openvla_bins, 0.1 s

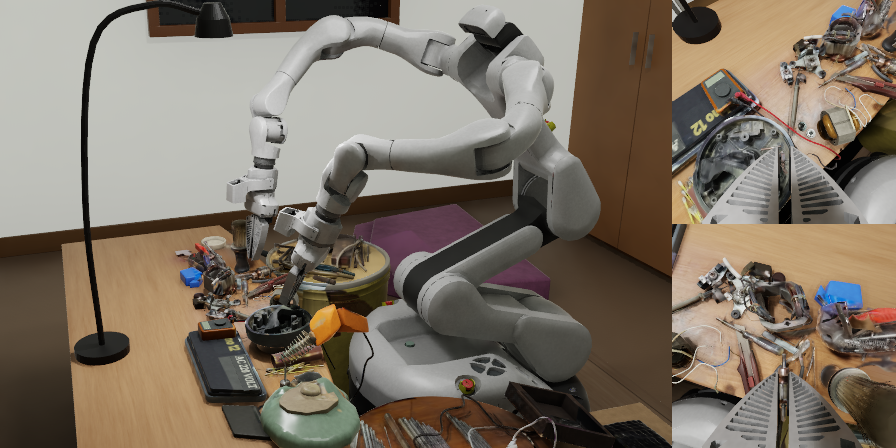R -220 81 2057, -13 96 24, -59 -27 76, 11. L -114 170 1776, -38 80 47, 39 -32 86, 12. Camera 864, 0 -94 -34

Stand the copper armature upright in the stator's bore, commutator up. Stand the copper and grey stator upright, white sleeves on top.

128 128 128 128 128 128 26 127 122 132 125 140 133 25
